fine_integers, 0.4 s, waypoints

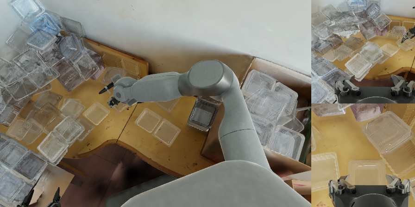R 644 -19 56, 39 13 -91, 32 -95 0, 89. L 302 327 221, 80 -23 -56, -27 -96 1, 89. Camera 99 -9 1080, 40 -15 -90, -35 -94 0
64446,-1922,5607,-29668,-4907,-6452,8940,30173,32733,22062,26365,-3494,13983,8940

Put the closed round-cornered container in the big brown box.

64432,-1992,5505,-29684,-4880,-6460,8144,30173,32733,22062,26365,-3494,13983,8940
